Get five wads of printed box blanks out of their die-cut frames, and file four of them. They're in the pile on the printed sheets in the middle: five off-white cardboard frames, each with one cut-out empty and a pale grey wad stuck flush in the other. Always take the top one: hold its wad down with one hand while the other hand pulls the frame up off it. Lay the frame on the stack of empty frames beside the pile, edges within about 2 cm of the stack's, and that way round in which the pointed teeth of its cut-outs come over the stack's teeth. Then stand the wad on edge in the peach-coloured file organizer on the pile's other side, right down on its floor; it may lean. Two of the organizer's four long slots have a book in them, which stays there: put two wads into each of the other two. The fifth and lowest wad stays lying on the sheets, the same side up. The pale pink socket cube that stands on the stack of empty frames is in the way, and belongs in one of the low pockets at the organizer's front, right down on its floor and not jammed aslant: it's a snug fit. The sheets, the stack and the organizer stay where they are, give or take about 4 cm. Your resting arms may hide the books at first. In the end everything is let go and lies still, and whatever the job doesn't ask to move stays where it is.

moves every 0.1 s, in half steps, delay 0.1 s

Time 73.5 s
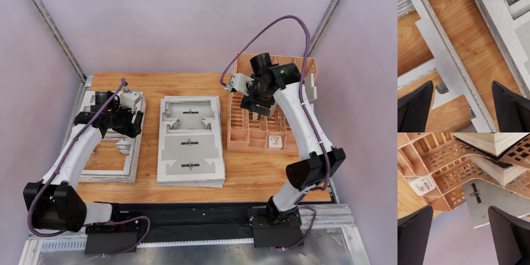C560 R559667376504590544534458584067 L440692366530578555587500451065

R418500492505540518500 L572514501497542497505
R433500494506538516500 L565508502500538496500
R434512497507542518493 L567508501498540495505
R433520499506546520493 L571508499498542495505
R444514503509542519494 L564508500498538495500
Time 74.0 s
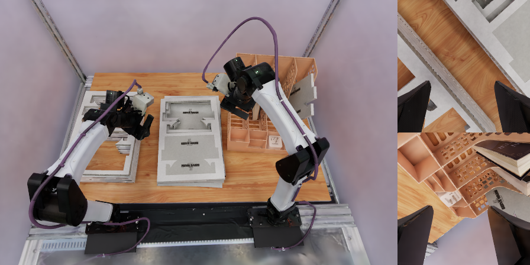C560 R545671373506592540550463578064 L449694366540578548576500436071

R438524507508544521494 L569510493497540497505
R433528512509548524494 L571512492495542496505
R443518514510542522495 L562510493495538496500
R441526520509544524495 L569512491495542496505
R441528524510548526500 L570516485493544497500
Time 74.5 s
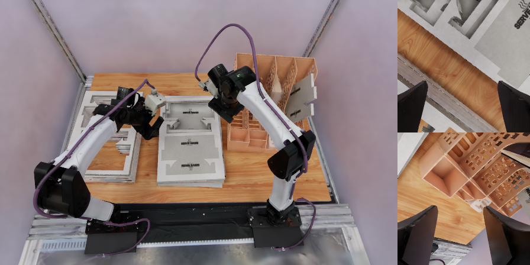C560 R535678371507593536567469567056 L458694367548577541564502423078

R441532529510552531500 L583516485493550497506
R440538532510554533500 L589516483493554497500
R445542535507556534500 L587518482493554497500
R450546535504556535500 L584518478493554497500
R462536527503542528500 L562514479491540496500
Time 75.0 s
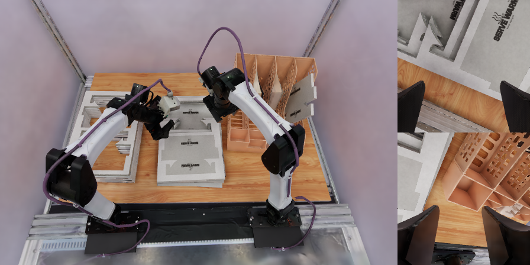C560 R528687374506594534587478543052 L470696368556578528542502409083

R467532525504538526500 L558516478491538496500
R473526527505536524500 L554516476491536496500
R474526528505536524500 L558514478491536496500
R478522525504528519500 L550514476491530496500
R479520523503526519500 L542516475488528497500
